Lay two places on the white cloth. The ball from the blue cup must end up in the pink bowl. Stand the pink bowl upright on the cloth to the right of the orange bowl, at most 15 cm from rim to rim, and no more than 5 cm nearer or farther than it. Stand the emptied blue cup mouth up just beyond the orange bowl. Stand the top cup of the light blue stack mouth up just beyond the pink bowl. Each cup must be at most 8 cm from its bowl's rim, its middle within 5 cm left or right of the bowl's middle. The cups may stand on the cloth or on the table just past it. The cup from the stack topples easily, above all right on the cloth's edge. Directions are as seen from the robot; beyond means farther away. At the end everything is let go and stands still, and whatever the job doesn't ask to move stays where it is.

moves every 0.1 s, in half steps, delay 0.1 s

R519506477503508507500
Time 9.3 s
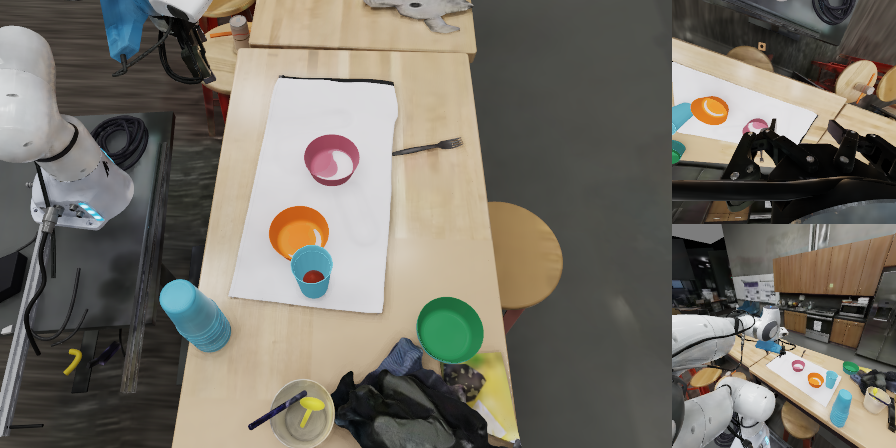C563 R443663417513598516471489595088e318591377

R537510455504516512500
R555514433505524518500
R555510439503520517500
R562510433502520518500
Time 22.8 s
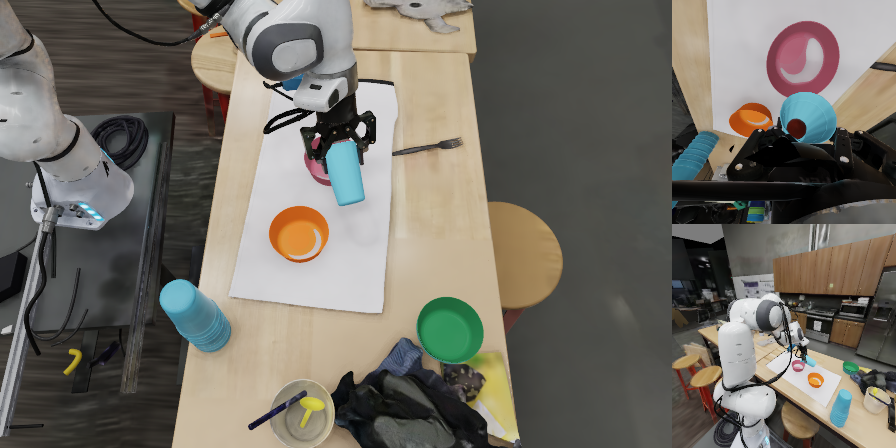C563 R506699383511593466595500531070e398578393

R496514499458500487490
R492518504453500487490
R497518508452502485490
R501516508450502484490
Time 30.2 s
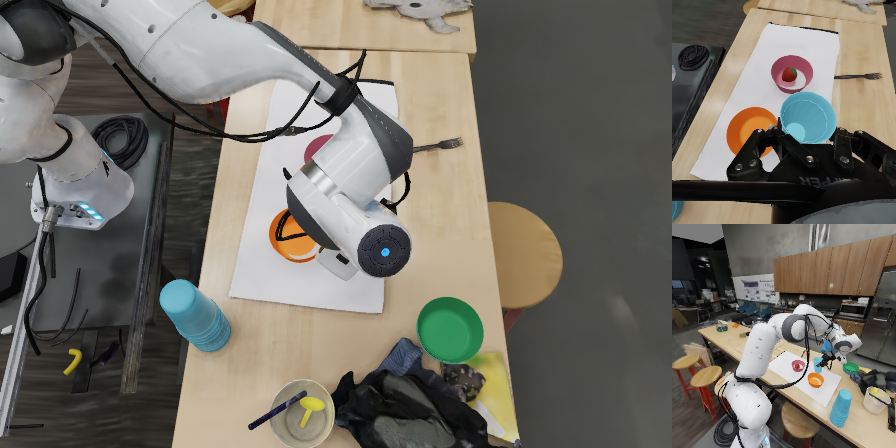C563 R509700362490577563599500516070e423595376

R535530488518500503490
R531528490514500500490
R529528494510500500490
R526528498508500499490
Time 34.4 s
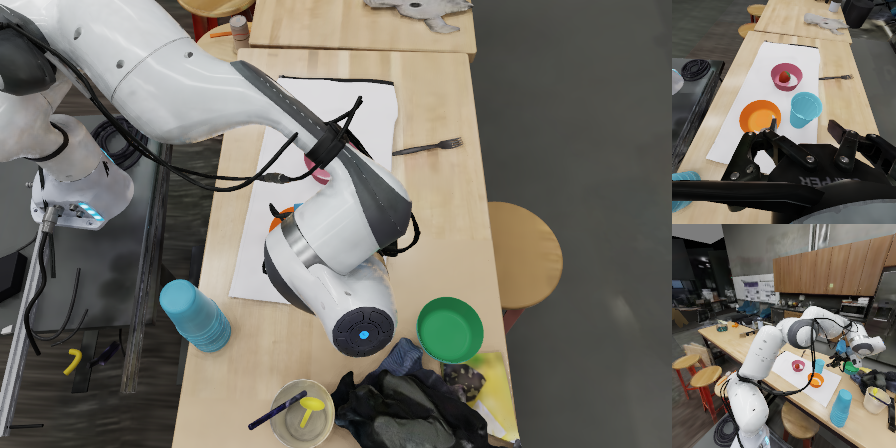C563 R506686344500568573600495505088e421596366

R374386450535530478500
R386398461534530480500
R400410468531526480500
R410420475528524481500
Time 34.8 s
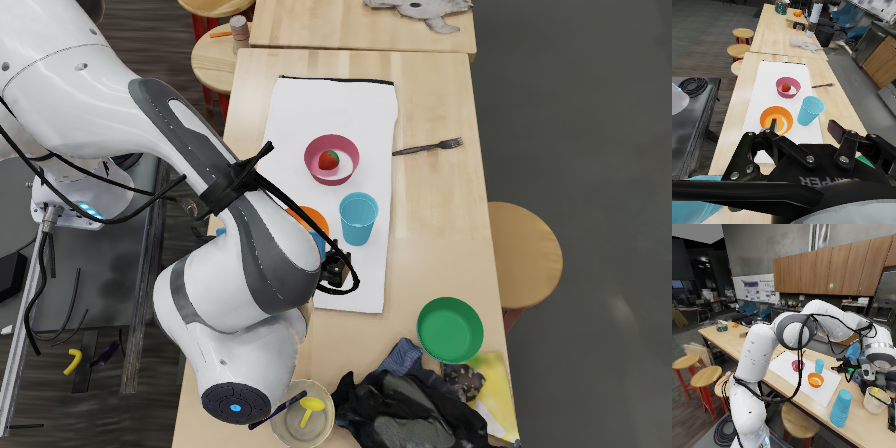C563 R490673332517557580599488488088e408588362

R435436488522516483500
R436440487522518483500
R432440482524520483500
R425438474525522481500
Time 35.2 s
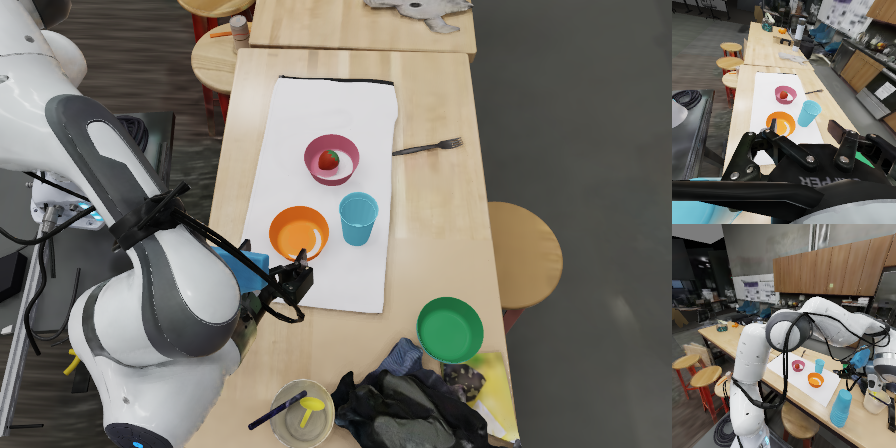C563 R480667327529548583596484476088e401584361

R417438466527524480500
R413440463528528478500
R423446470525524478500
R424450473526526477500
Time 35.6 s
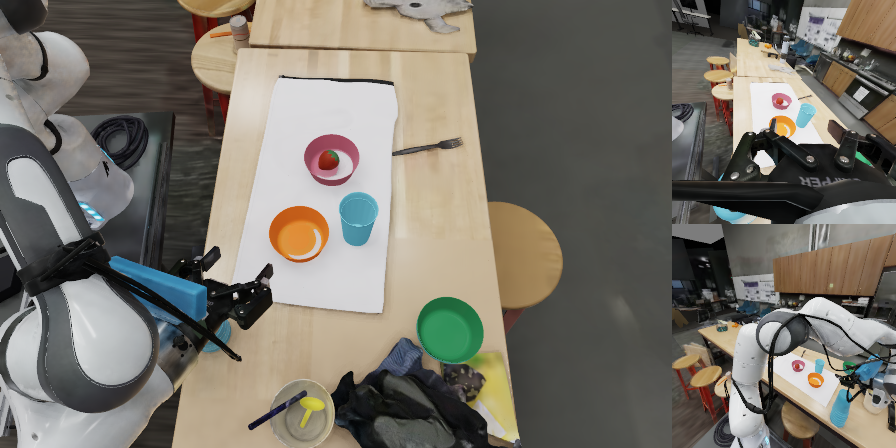C563 R469662321543536583590481461088e395583359

R422454472529528476500
R435460478525524478500
R430468475526526477500
R428474471527530475500
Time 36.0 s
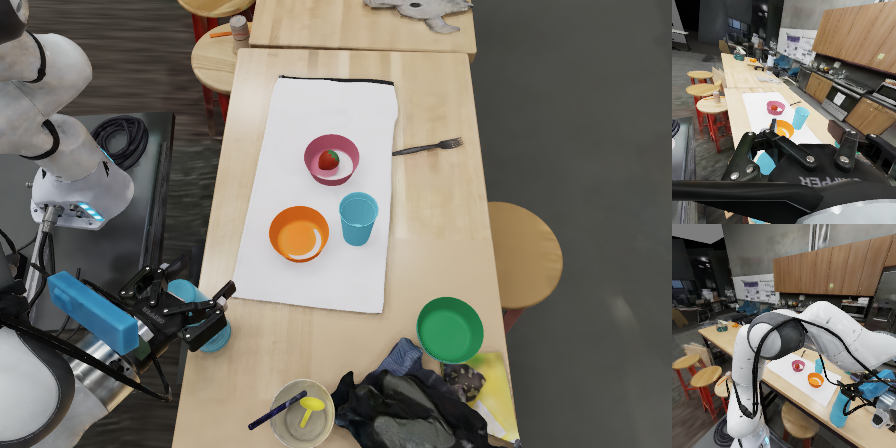C563 R458660315557523579582480447088e391582357

R445476478522522479500
R438488473525526478500
R434498468527528475500
R448496476522522479500
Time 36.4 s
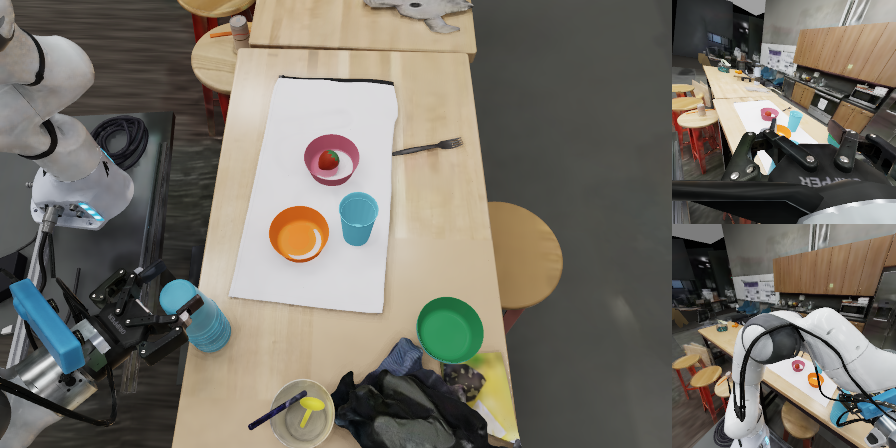C563 R449660312569510572572481434088e388583355

R444510472523526477500
R442520471526528477500
R453512477519522479500
R448524473522524479500
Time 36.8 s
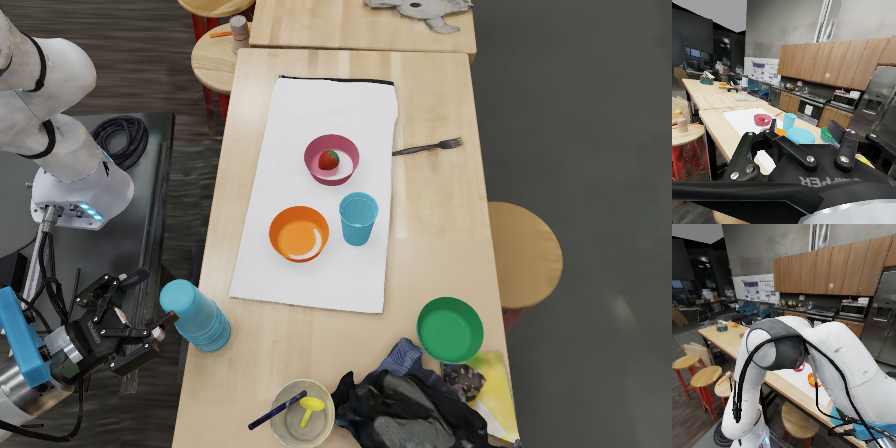C563 R441665308578497562561484423088e387586349

R446530472525528476500
R454522475521524478500
R453536477521526478500
R456540479521524478500
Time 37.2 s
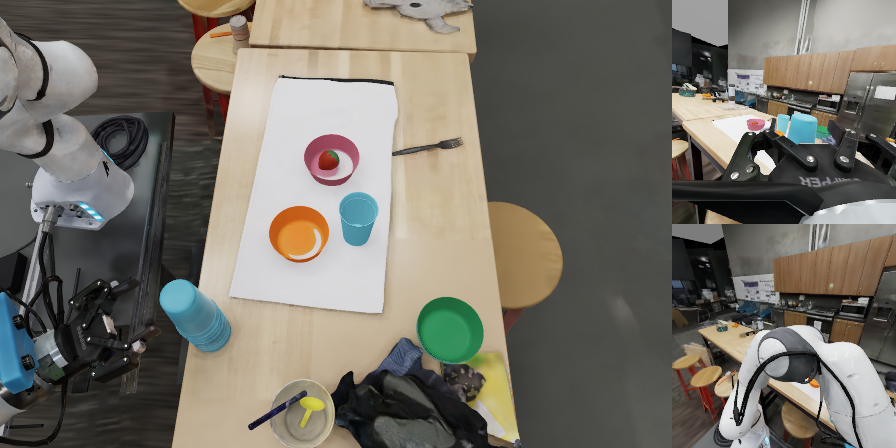C563 R434672306585485551550489414088e388591342

R461540480521524478500
R471524482514518480500
R474518482511516481500
R478510482510514483500
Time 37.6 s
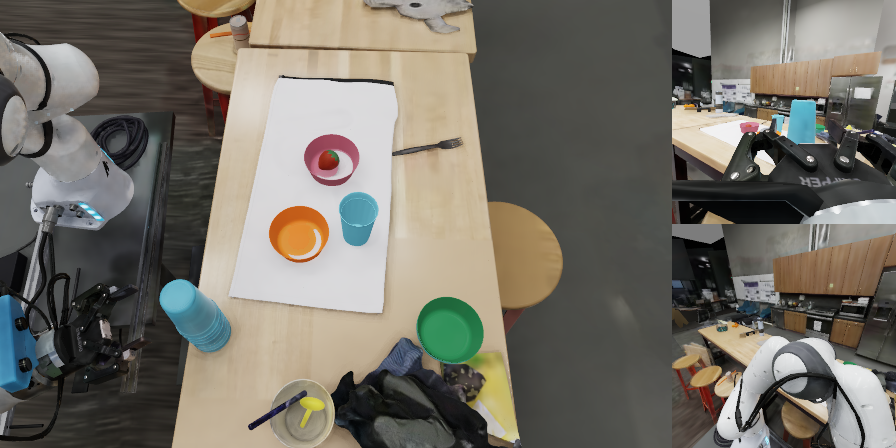C563 R429680305589476539539495408088e389598334

R478508482509512484500
R478506482509512484500
R480502483506512485500
R480498483506510485500
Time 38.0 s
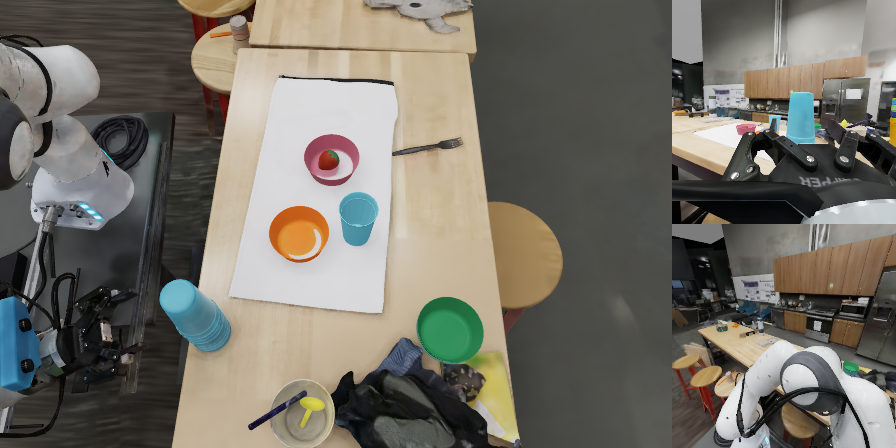C563 R427685304590472533534499406088e389602330

R482496485505510486500
R482494485505510486500
R483494483505510486500
R484490484503508485500
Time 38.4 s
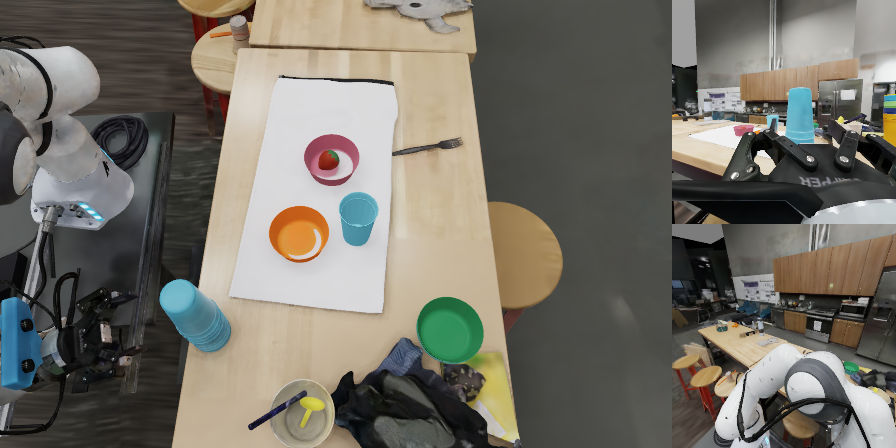C563 R426688304591469529531501405088e389605327

R488486486502506487500
R490482486501504488500
R492480484500504490500
R492478484498504489500
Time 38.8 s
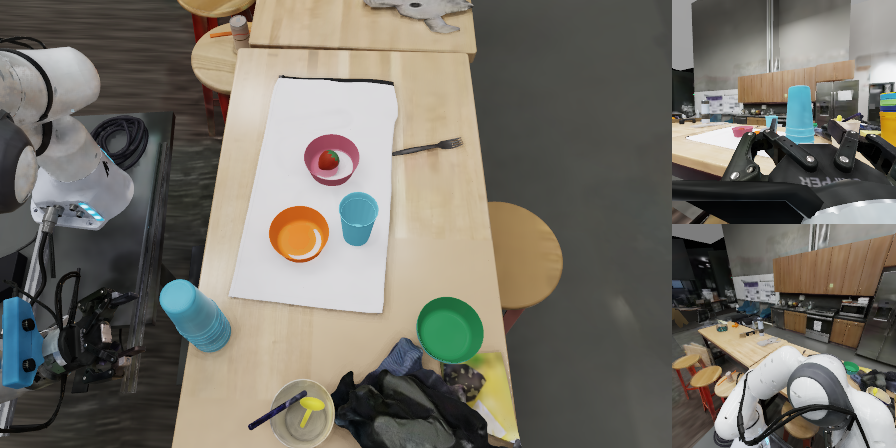C563 R425689304591468527530502404088e389607326

R492476484498504489500
R492482487499502492500
R493488490
R497494493
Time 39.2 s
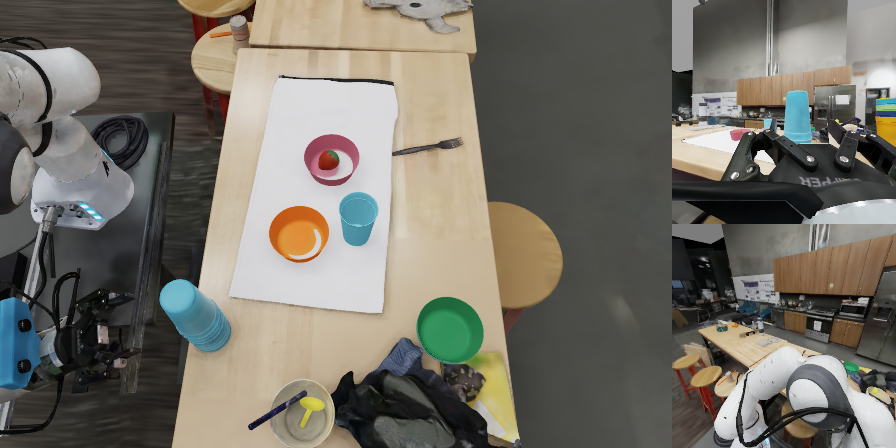C563 R424687303590464526528500404088e388607326

hold
hold
hold
hold
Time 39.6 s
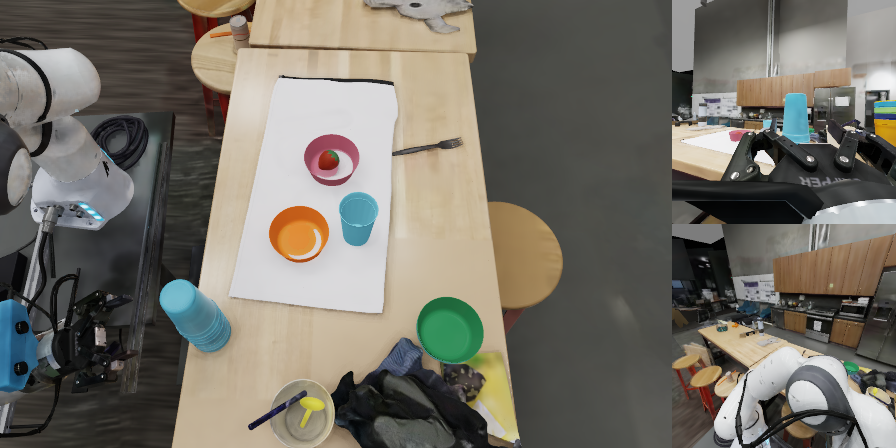C563 R424686302589464526528500404088e387607325

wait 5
R529502508
R557504516
R562506519
R579510527
R587512530
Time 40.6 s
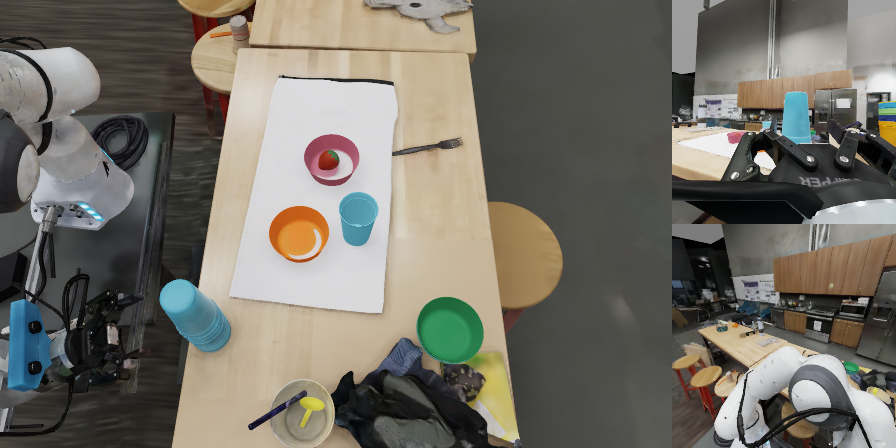C563 R430686303588462527529499404088e390608326

R567510523501504506500
R570506525500504507500
R576504524500504507500
R559500520500504507500
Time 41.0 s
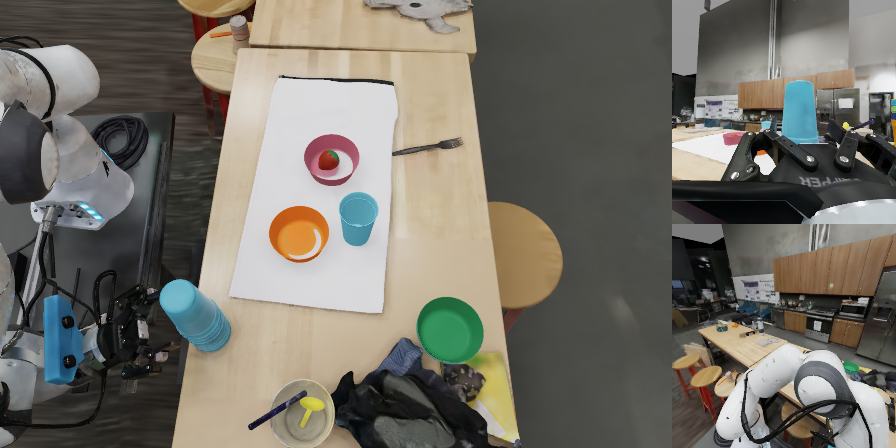C563 R441688306588461527529499404088e394608327

R546496518500502507500
R532494513500504507500
R521492508500504507500
R515492506501504508500
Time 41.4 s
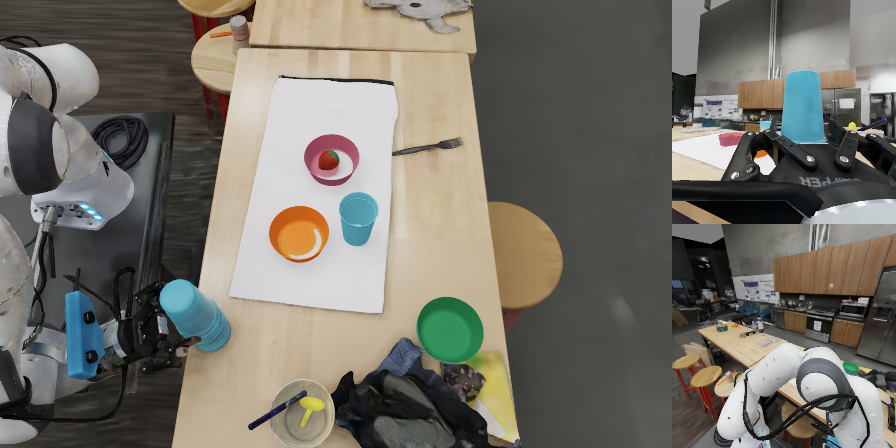C563 R447689308588461528530499405088e397608329

R511494505501504508500
R510494507501504508500
R510494507500504507500
R510494507500504507500
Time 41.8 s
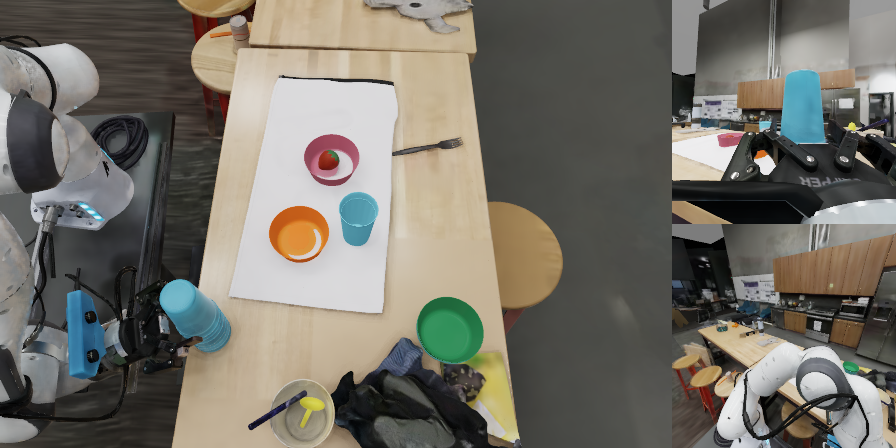C563 R448689308588461527529499404088e397607329

R510492507500502507460
R507492505499502504460
R505494503500500503460
R502498501499500502460
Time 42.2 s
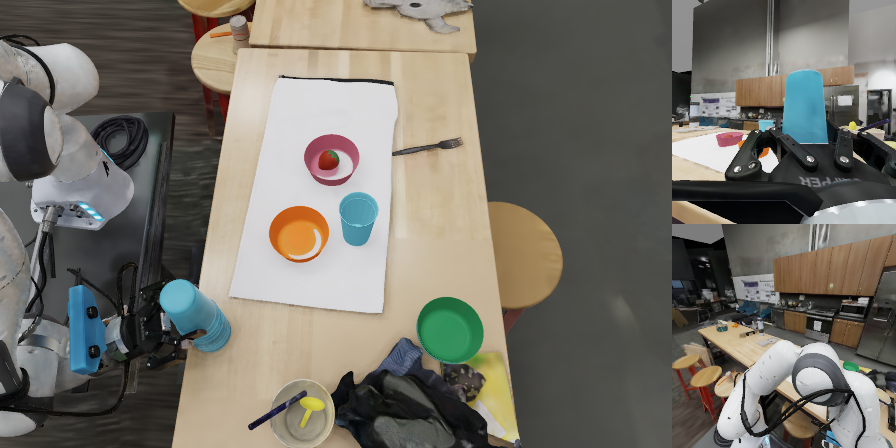C563 R449688309589464526528500404071e396604331

R500504500500500500460
R501504498500500500460
R498478499500500500460
R498450499500500500460
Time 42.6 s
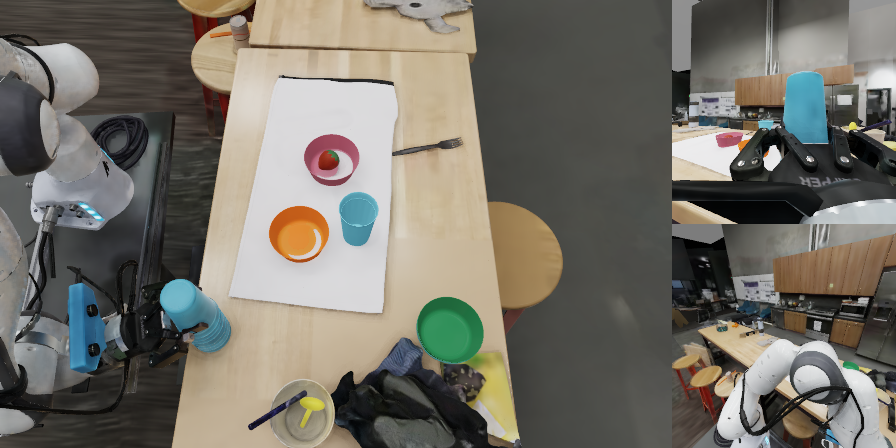C563 R449687309590464526528500404061e395602333

R498410499
R497378498
R496354499
R496342502
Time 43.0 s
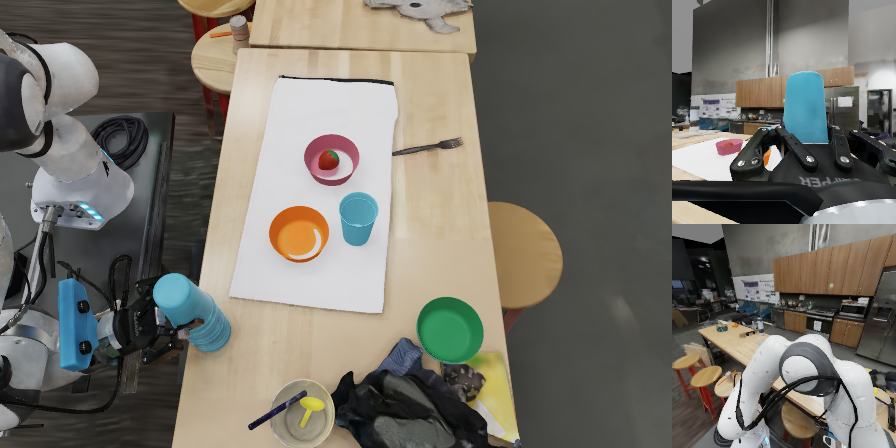C563 R449677308589463526528501404061e392595338

R497338505
R497338508
R496384509
R494430508
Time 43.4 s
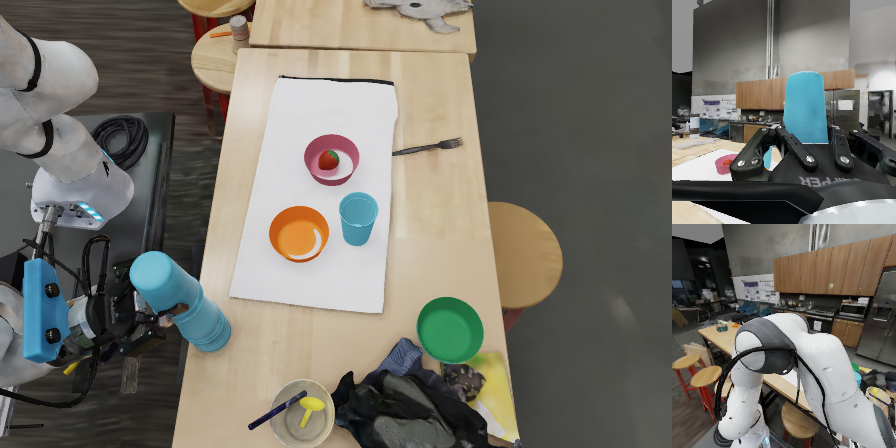C563 R449655308589464527529500404061e382582354

R495472507
R497496505
R499506502
R500504497
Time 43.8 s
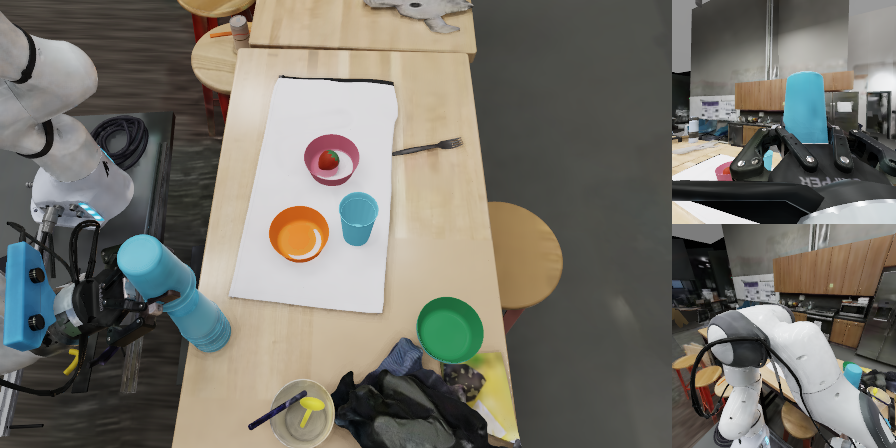C563 R449648309590464526528501404061e377578361

R499502494
R499502494
R499502494
R501502496
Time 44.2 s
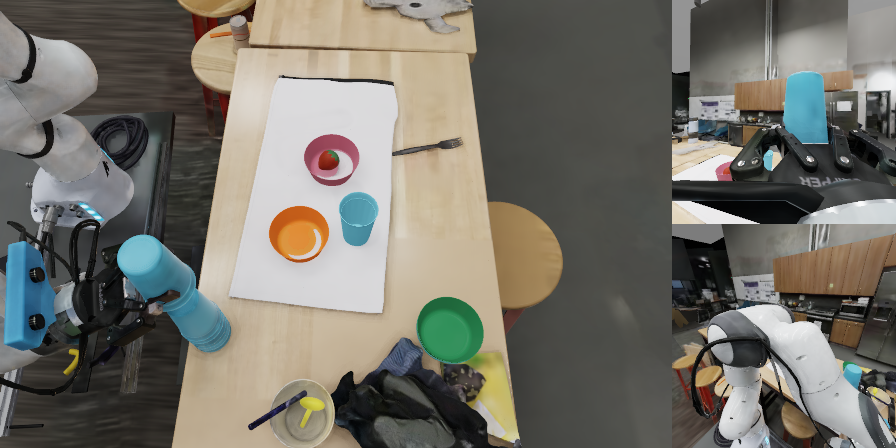C563 R449648309590464525527501404061e377578361

hold
hold
hold
hold
hold
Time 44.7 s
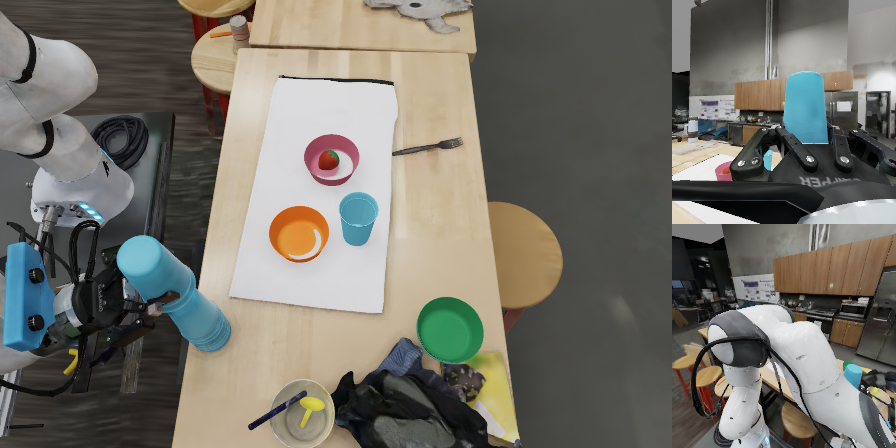C563 R449648309590464526527500404061e377578361

hold
hold
hold
R499496502
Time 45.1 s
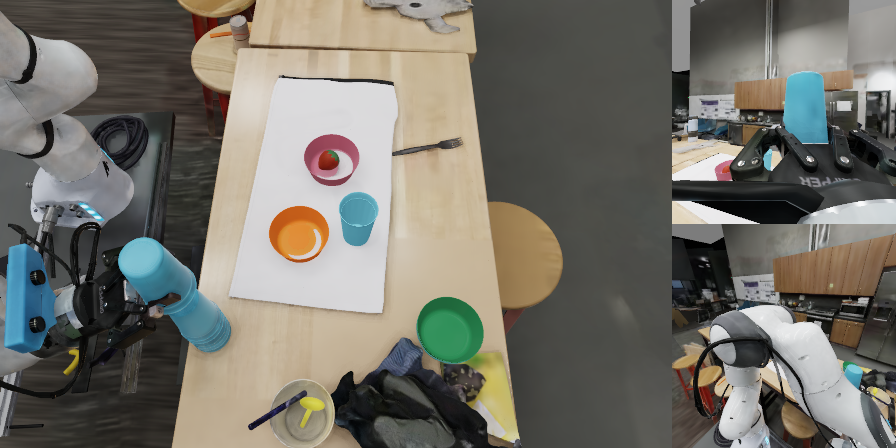C563 R449649308590465526527500404061e377578361

R499496502
R499496502
R498496503
R498496503
R499496502
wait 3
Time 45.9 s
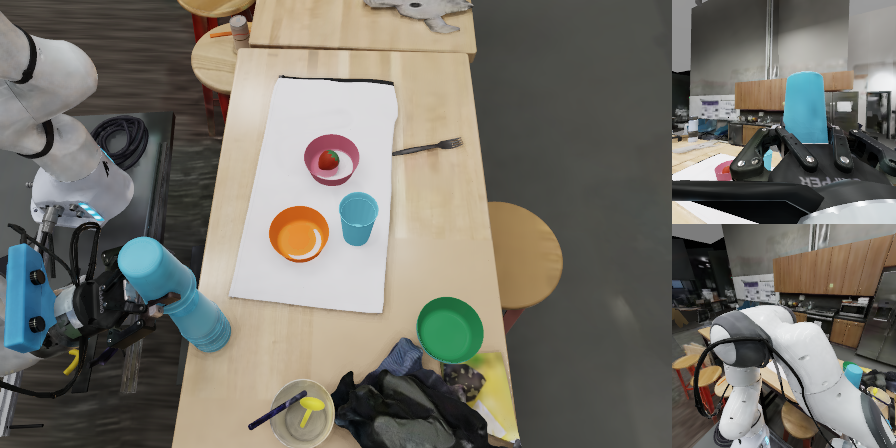C563 R449649308590464526528500404061e377578361

hold
R499500502458516487490
R499500502420532475490
R499500502425530479490
R500502500409536473490
R500502500397542469490
